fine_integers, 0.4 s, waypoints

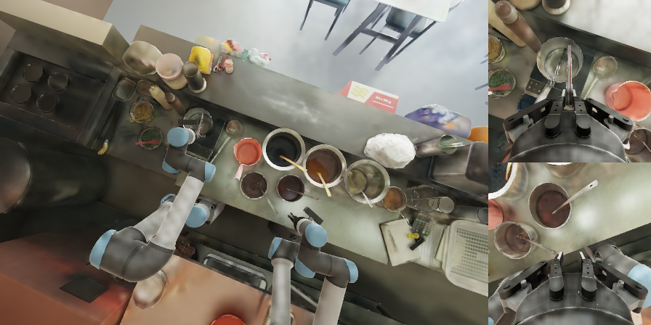R 177 -179 265, 1 2 -100, -37 -93 -2, 34. L 421 479 273, 27 9 -96, 31 -95 0, 13. Camera 252 135 1257, 12 4 -99, 35 -94 0
17655,-17882,26532,-30666,5968,-122,3393,42116,47904,27265,-30285,-4877,-4456,1286

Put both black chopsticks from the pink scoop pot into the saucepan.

17667,-17900,26560,-30692,5946,-113,3408,42215,48098,24009,-30202,-4929,-4465,0
